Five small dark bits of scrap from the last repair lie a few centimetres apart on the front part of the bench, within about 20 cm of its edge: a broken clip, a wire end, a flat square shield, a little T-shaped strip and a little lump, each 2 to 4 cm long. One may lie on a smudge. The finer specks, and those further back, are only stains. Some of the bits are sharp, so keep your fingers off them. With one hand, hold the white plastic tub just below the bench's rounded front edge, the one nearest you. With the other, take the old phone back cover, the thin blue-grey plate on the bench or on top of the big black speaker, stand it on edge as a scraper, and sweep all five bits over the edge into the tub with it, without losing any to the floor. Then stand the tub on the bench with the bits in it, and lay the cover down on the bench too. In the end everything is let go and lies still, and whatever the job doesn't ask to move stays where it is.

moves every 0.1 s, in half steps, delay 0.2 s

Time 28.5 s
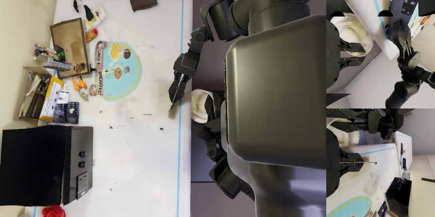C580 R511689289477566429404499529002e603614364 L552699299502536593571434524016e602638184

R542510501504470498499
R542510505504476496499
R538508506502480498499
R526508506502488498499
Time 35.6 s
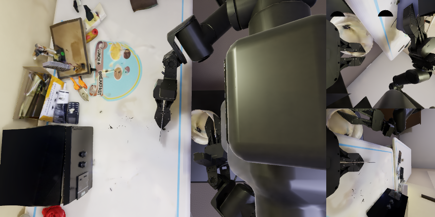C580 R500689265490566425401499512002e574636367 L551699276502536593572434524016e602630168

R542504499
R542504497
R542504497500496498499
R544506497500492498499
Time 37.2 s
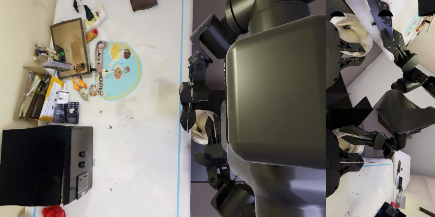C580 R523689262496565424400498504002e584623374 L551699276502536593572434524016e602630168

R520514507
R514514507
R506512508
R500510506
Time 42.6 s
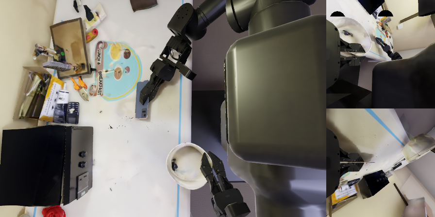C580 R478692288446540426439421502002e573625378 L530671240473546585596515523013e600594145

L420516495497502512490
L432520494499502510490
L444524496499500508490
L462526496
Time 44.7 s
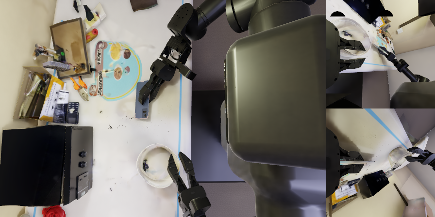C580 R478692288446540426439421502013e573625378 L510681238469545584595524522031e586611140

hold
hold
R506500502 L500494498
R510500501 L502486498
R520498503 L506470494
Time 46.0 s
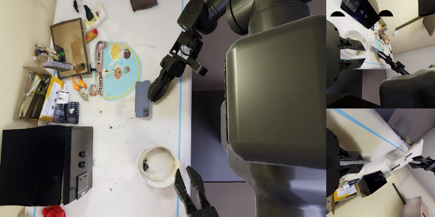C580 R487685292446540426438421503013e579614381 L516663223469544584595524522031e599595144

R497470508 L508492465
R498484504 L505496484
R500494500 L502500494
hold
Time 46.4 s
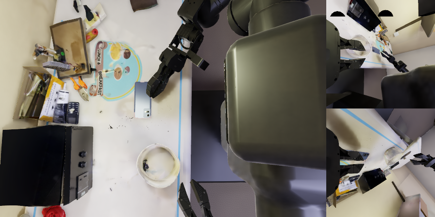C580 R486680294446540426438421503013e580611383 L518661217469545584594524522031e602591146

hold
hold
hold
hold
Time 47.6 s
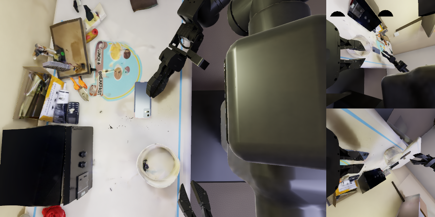C580 R486680294446540426439421502013e580610383 L518661217469545584595524522031e602591146

done
